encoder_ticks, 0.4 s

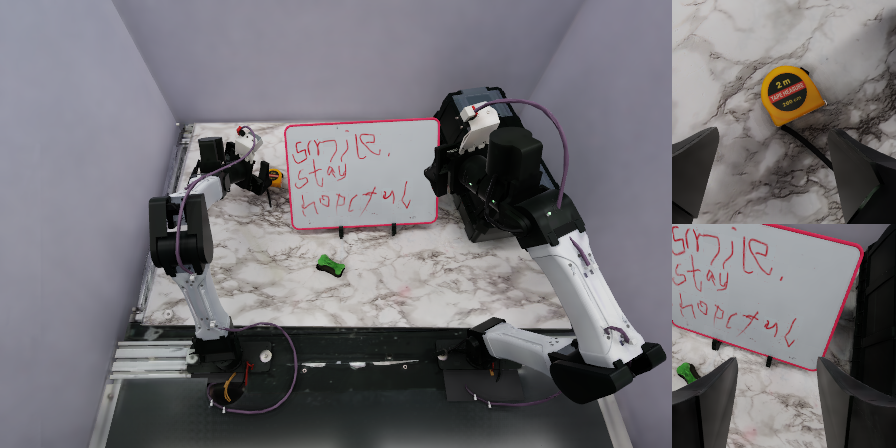R joints 25 64 84 -43 4 1, 300 -179 366, 86 32 -40, 35 -94 0, 60. L joints 5 114 73 2 33 23, 508 272 74, 69 -49 -54, -57 -82 1, 90. Camera -163 42 954, 49 0 -87, -1 -100 0
2328,2775,3005,1559,2097,2059,60,2105,3341,2880,2074,2427,2308,90

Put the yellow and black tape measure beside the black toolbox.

2328,2775,3005,1559,2097,2059,60,2100,3366,2920,2059,2468,2326,90
